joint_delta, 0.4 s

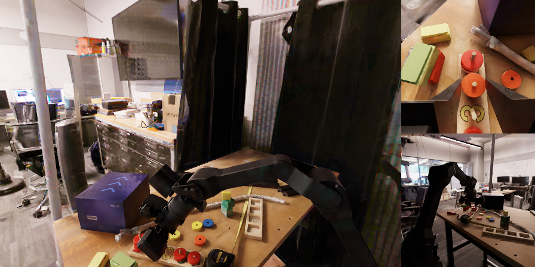R joints 14 121 99 -31 -2 -3, 529 143 51, 56 19 -80, 32 -95 0, 34. Camera 158 447 480, 54 -80 -25, -83 -56 -1

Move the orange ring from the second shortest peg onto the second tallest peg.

R501503486517502502498
